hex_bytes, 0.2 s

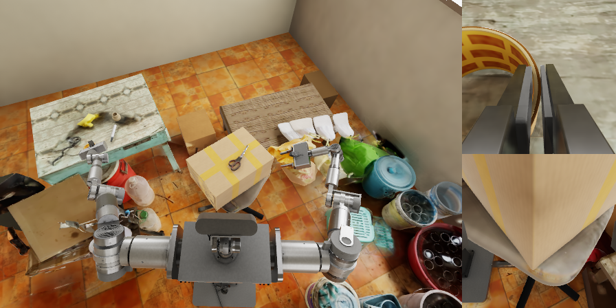R 338 1289 665, -85 52 2, 4 2 100, 79. L -868 1387 809, -37 64 67, 88 -1 48, 4. Camera 1440, 2 88 48, 100 -2 0

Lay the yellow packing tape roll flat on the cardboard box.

80080080080080080000080B8077FE7F880A801FFF
